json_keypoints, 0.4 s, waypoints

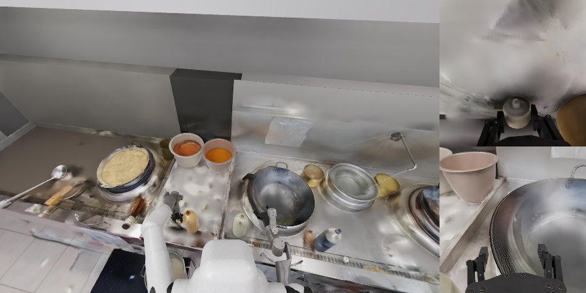R 468 -221 242, 95 16 -26, 17 -99 1, 72. L 458 346 22, -17 0 -99, 0 -100 0, 35. Camera -52 33 1324, 70 2 -71, 3 -100 0
{"right": {"points": [353.3, -240.1, 272.8, 460.0, -175.6, 241.6, 475.4, -266.7, 242.5]}, "left": {"points": [478.3, 345.9, 140.5, 457.9, 317.8, 22.3, 457.9, 373.2, 22.1]}}

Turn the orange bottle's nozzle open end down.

{"left": {"points": [473.8, 347.2, 147.2, 459.3, 334.3, 28.3, 460.0, 354.3, 27.8]}}
